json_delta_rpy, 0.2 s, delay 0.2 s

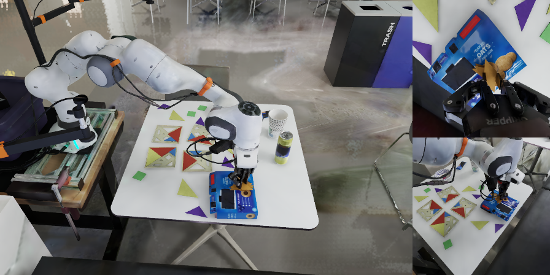R 722 -237 64, 1 0 -100, 68 73 1, 29. Camera 650 -979 920, -6 76 -65, 100 8 0

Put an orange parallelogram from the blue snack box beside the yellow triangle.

{"arm": {"position": {"x": -37.7, "y": 15.4, "z": 5.5}, "rotation": {"roll": -0.4, "pitch": -2.6, "yaw": 6.2}, "grip": 0.30}}
